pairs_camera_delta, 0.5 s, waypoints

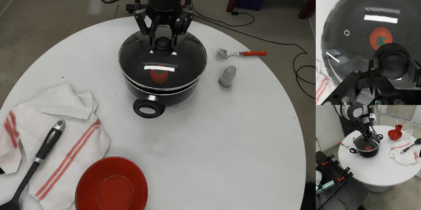R 14 -162 534, 0 53 85, 100 1 0, 46. Camera 560, 0 -46 -89

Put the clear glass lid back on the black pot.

position x=-1 y=+0 z=+11 rotation rx=+4.2 ry=+0.1 rz=-0.1 grip=-40
